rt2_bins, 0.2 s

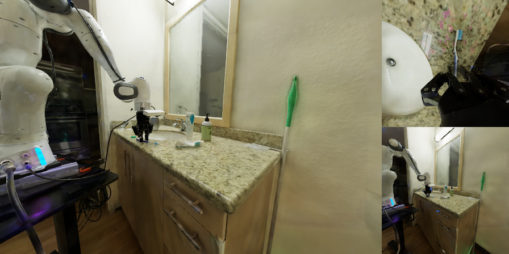R 360 -266 15, 0 -1 -100, -100 7 0, 36. Camera -176 -797 202, 91 39 -14, 40 -92 3

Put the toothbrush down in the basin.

0 128 129 128 128 128 128 147
